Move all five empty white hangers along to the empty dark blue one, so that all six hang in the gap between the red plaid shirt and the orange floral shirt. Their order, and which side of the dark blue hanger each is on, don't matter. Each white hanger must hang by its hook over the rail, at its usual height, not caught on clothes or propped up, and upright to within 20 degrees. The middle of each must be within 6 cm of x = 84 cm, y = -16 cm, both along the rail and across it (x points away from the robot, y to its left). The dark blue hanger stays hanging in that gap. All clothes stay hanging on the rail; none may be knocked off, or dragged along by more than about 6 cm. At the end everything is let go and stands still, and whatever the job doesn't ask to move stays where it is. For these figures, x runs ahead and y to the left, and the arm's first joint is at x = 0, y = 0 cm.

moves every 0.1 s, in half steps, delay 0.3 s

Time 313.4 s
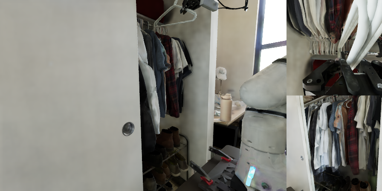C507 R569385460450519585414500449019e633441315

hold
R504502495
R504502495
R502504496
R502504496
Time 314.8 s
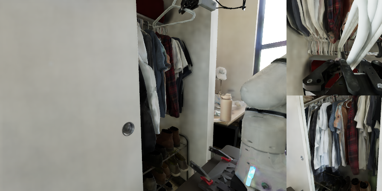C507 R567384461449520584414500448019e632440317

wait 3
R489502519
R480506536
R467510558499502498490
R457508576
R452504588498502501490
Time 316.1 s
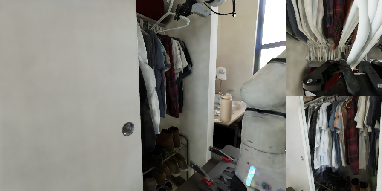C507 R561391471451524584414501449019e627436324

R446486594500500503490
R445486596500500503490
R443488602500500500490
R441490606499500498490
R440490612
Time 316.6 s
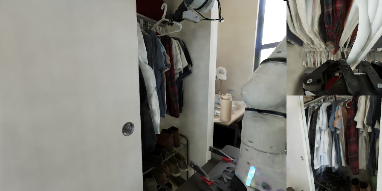C507 R553393485452527583414500450019e620431335

R438492613497500500490
R437494612496500498490
R436494610
R443490597498500497490
R449488585
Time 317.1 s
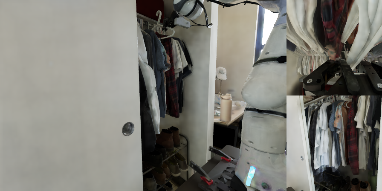C507 R545396501452530583413499450019e610430349

R455488570
R461488561
R466490554
R469492552
R474494548
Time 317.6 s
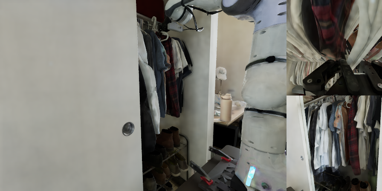C507 R537398515453532582413499450019e599431363

R474496545
R476498544
R476498541
R478500540
R476500538
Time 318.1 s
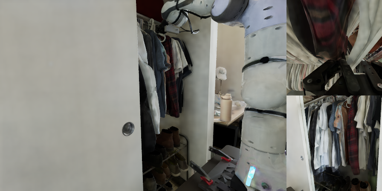C507 R533399522453532582413500450019e594433370

R480498530
R486496524
R489494516
R491492512
R493492510
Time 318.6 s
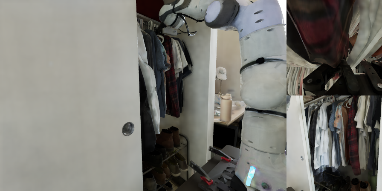C507 R530400526453532582413500451019e591435374

R492492509
R493494510
R493498508
R496500505
hold
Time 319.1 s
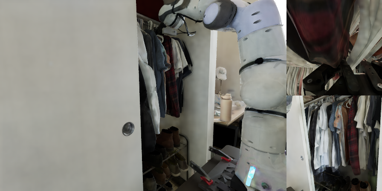C507 R530400527453532582413500450019e590436376

hold
R504506495497500500490
R505514491495500496490
R509520485492500496490
R511524481490500493490
R511520481491500495490
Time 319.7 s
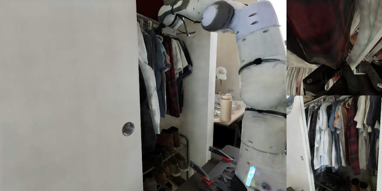C507 R529400528453532582413500450019e589437377

R511514481494500495490
R511512484495500496490
R509512485
R507512487
R507510487
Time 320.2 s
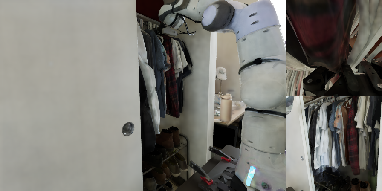C507 R529401527452535580414499449019e590437377

R507510487
R507510490
R505508491
R501504492
R498502494
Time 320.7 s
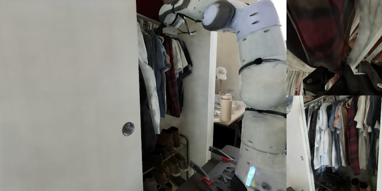C507 R530402527453537580414500449019e590436376

R496500498
R496500501
R497498502
R498498504
R498498504
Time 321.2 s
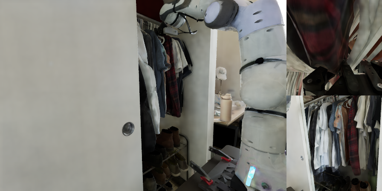C507 R531403525453538580414500449019e591435375

R498498504
R498498504
R498498504
R499498506
R501498504
R501498504
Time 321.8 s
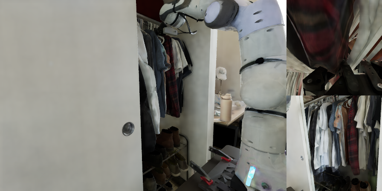C507 R530403525453538580414499449019e591435375

R500498503
R500498503
hold
R500498503500502500514
R500500503500502500513
R500500503500500500513
R500502503500500500505
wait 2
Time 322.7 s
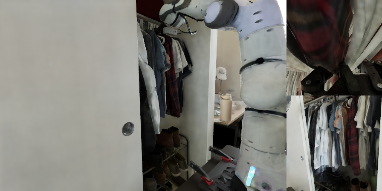C507 R531403525453537580413500450029e591435375

hold
hold
hold
hold
hold
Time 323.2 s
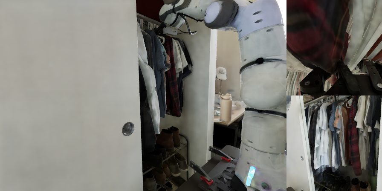C507 R530403526453537580413500450032e591436375

R509488485
R516476472
R527464456
R534456443
R541458428
R542468417
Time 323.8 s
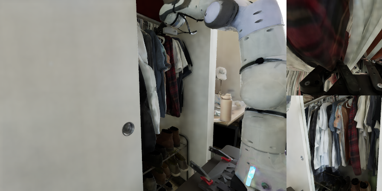C507 R531401525453536581413500450032e592435374

R549476399497496500500
R555482384497494500500
R561490372498494501540
R565496364500494503540
R569508354501494504540
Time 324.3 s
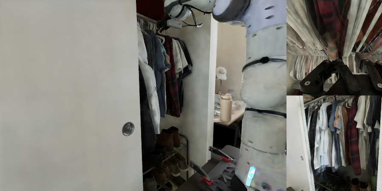C507 R538390516454533582413501451032e597432367

R574520347505496506540
R576532340508496507531
R578542336510496507522
R573548343510496507513
R569552351511498504500
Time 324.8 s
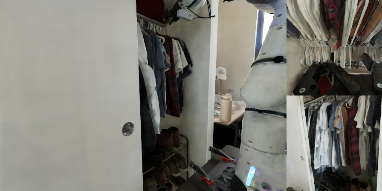C507 R551384496452529583413500450067e610430348

R555550374508498501500
R543548399507498500500
R524540433506498498500
R512536460
R504530479504498495500
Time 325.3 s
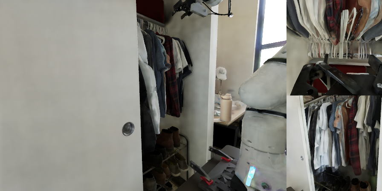C507 R564385473450520584414498450085e625434325

R500526490502498493500
R500520493502498493500
R500518490
R500514490
R503508490
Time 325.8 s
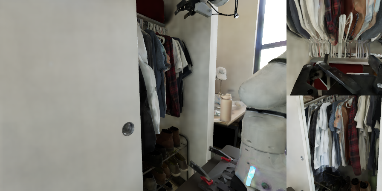C507 R566388468450519584414498449085e628438319

R502504493
R502500496
hold
hold
hold
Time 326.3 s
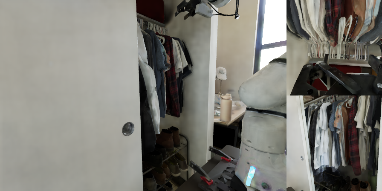C507 R566390466449519584414500448085e629438318

hold
hold
hold
hold
hold
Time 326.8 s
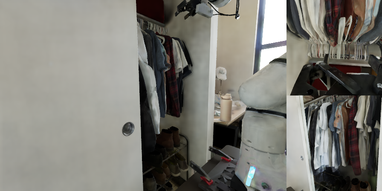C507 R566390466449519584414500448085e629438317

hold
hold
hold
hold
hold
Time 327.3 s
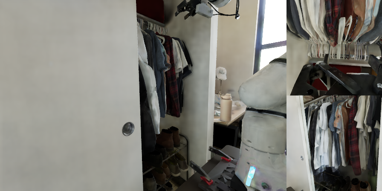C507 R566390466449519584414500448085e629438317

hold
hold
hold
hold
hold
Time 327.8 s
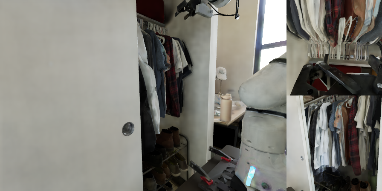C507 R566390466449519584414500448085e629438317

done
